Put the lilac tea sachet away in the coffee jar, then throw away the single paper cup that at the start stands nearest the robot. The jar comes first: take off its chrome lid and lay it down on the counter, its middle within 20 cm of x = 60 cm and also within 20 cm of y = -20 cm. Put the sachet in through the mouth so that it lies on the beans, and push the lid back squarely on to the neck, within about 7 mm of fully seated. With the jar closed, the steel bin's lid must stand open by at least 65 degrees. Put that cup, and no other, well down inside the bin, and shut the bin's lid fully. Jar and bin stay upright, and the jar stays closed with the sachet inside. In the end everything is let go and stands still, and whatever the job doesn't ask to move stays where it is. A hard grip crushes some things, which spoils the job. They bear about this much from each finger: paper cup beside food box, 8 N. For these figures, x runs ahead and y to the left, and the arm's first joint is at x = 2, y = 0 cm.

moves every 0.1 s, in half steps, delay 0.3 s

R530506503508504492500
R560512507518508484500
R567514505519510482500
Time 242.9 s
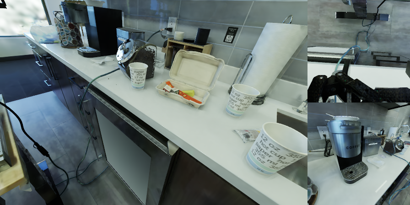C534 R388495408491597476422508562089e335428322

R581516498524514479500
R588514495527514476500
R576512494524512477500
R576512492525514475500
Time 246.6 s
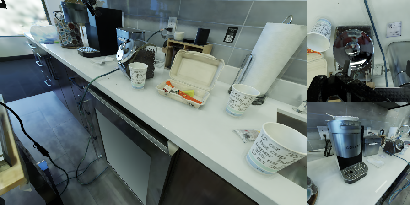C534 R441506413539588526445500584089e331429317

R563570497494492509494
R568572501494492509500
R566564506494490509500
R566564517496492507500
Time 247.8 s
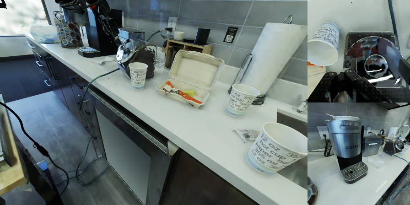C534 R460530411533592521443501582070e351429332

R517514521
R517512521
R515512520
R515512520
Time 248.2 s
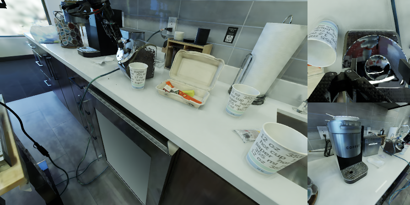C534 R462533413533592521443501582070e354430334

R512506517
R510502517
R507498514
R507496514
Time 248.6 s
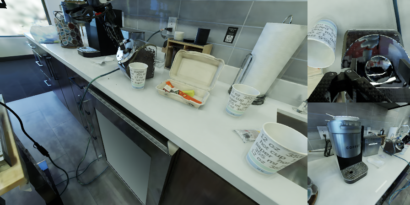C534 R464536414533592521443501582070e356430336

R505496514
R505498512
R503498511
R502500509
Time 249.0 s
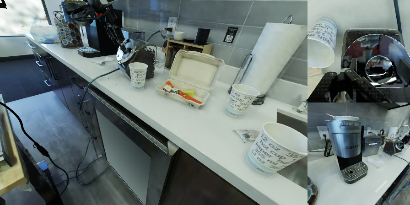C534 R464536414533592522443501582070e357430336

R499500506
R497500503
R496500501
R497500497
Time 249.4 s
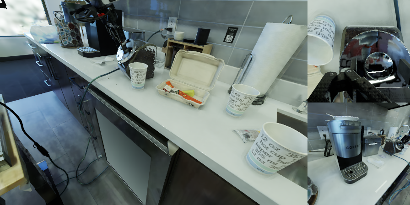C534 R465535416532592523441500581070e357430337

R497500497
R497500497
R497500497
R497500497
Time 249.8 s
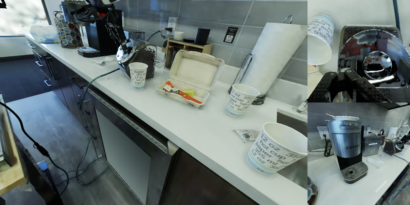C534 R465535416532592523441500581070e358431337

R497500497
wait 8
R498496500500500500460
R498496500500500500460
R498496500500500500460
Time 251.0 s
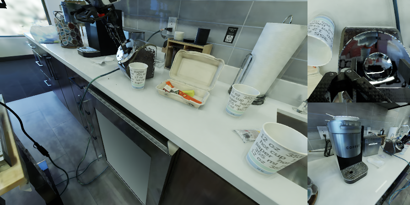C534 R465536416532592523441500581070e358431337

R498498500500500500460
R498500500500500500460
R498500500500500500460
R498500500500500500460
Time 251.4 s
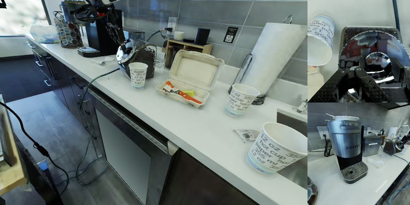C534 R465535415531592523441500581042e358430337

R498500500500500500460
R489492493
R480484489
R463466466500500502490
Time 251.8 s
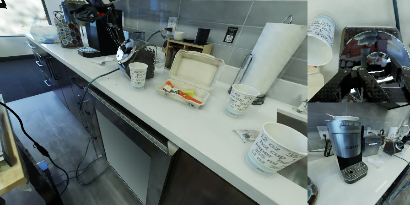C534 R465535415531592523441500581042e356430336

R448448446497502503490
R455454418493502511490
R472466398490504514490
R499488388490504516490
R511504416493504511490
R520514422493504513490
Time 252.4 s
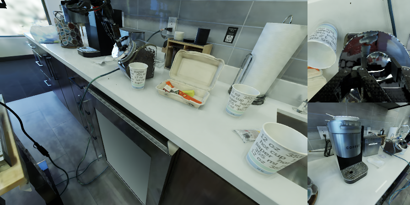C534 R459529408526594520442499582042e352429332

R523516423490504514490
R527516416489504518490
R531508436491502512490
R541510436490504516490
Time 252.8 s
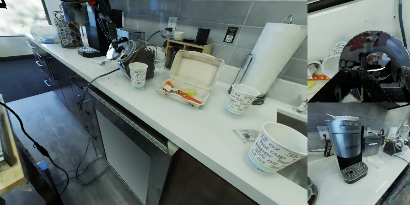C534 R460530394519597515444499583042e350429328

R548516434487504519490
R556522423486506523490
R554520441490504516490
R560524441487504517490
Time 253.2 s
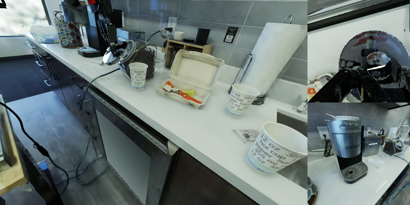C534 R461531383510599509445498584042e352429328

R563526438484504521490
R569528433483506525490
R582534430481508526490
R591540432480508530490
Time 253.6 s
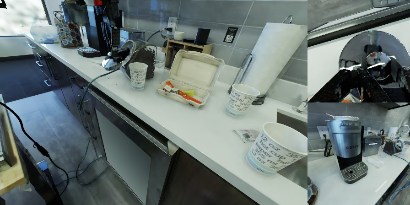C534 R465533373500600503447497585042e359431332

R588540444481506526490
R596548454481506528490
R600554461480506530490
R596550471481506528490
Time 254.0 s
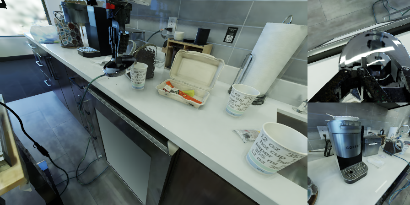C534 R473536362485599495450497587042e371435338

R602562480481506526490
R604572487481506526490
R605576493481506526490
R594594497485506519490
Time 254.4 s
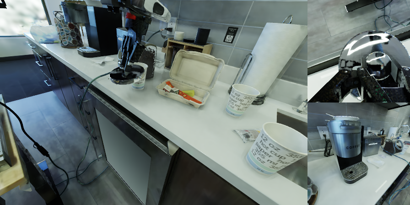C534 R481541358471595487453498588042e388447345

R582604500491504512490
R564592500494504507490
R546582497497504503490
R534568494
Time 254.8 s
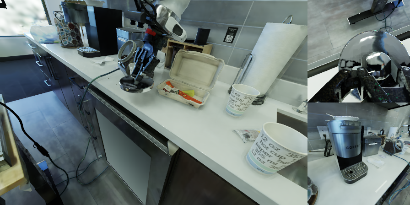C534 R491551358459589480455499589042e403463351

R527560492
R520552493
R520550493
R522548493
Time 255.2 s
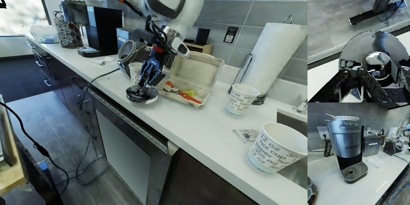C534 R494560358457588478454500589042e410474352

R525548492501504496490
R527548492501504494490
R527550492501504494490
R527550492501504494490
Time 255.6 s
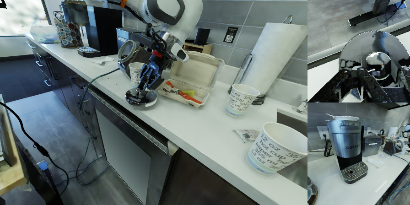C534 R493563358456587478454499589042e411476352

R527544492501506494490
R527540490501506494490
R527534490502506492490
R527532492502506492490
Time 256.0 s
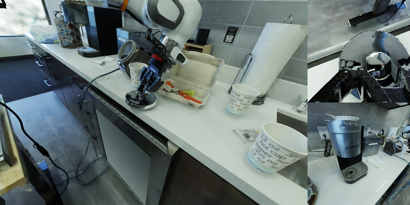C534 R493566359455587478454499589042e411477353

R527530492502506492490
R524530494501506494490
R520526493501506494490
R514520495
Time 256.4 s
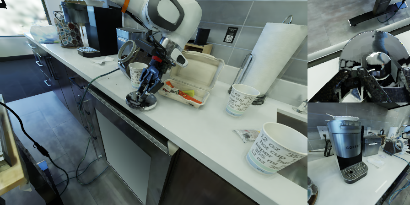C534 R494567358456587478454499589042e412478352

R509514498
R506514501
R503514503
R503514503
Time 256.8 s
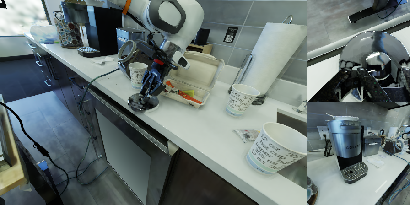C534 R496569357457588480456499590042e412479351

R502510500498500500537
R500504500498500500537
R500504500498500500537
R498498500498500500529
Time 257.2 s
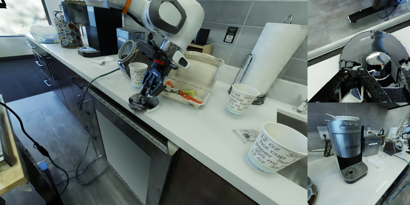C534 R496569357457588480456499590042e412479351

R498492500498500500521
R496490499500500500512
R496488499
R494488499
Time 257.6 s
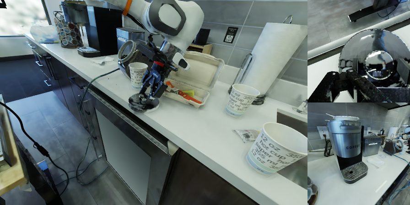C534 R497570357458588480457500590076e413479351

R490452499
R484418500
R455410499503496497500
R422414497503494495500
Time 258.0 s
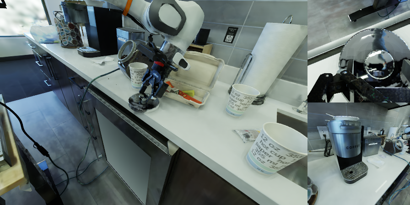C534 R497570357458589480457500590079e412478351

R390430493506490493500
R393452490503490495500
R384460502503488495500
R382462511503488495500
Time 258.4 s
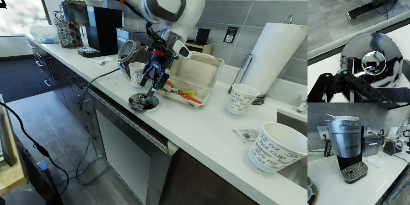C534 R495559358463591483456499590079e407469350

R379462523504488493500
R397466517504490493500
R401464526504490493500
R405464534502490492500
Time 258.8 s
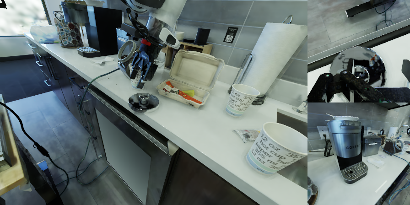C534 R484554362466593484453498588079e396455349

R404462544502490490500
R419468533502492492500
R420468538502492492500
R424468541502492492500
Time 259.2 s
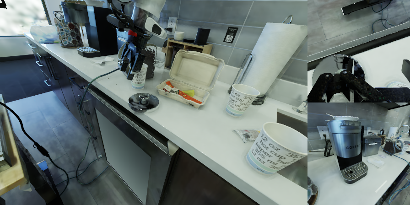C534 R475550369471595486450497587079e386446348

R424468549500492492500
R432474539500494492500
R435474544500494492500
R439476546500494492500
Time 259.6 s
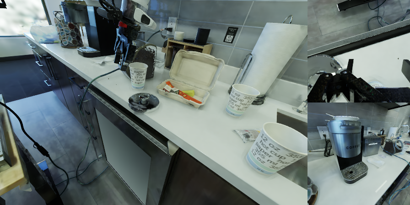C534 R467545379474596489448496585079e379440347

R437474554500492492500
R444480542500492492500
R445480546500492492500
R447480548500494492500
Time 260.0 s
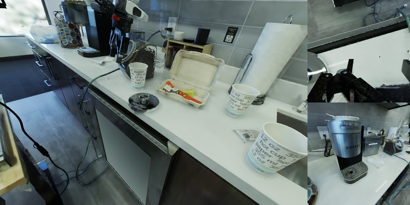C534 R461542389478597490446496584079e374438346

R445478556500494492500
R452482544500494494500
R453484548502494492500
R456488553502494492500
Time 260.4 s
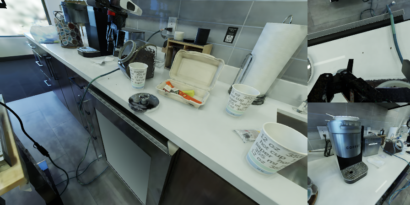C534 R456539400481598492444496583079e371436346

R453488562502492490500
R457492549502494492500
R458492553502494492500
R461494556502494492500
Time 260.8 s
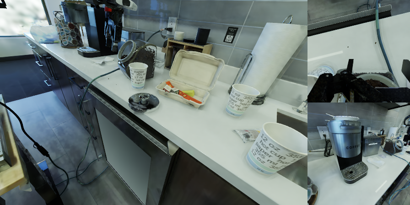C534 R451536411485599493442497582079e368436348

R463494567502492492500
R468494554502494492500
R473502559502494492500
R479510565502492490500
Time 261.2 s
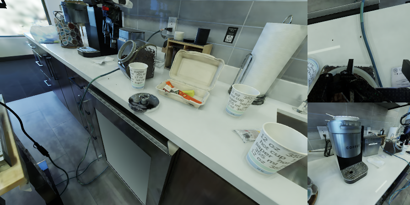C534 R447536422489599496440497580079e367436349

R483518576502492490500
R487520561500492492500
R495534561501492490500
R503546561501492488500
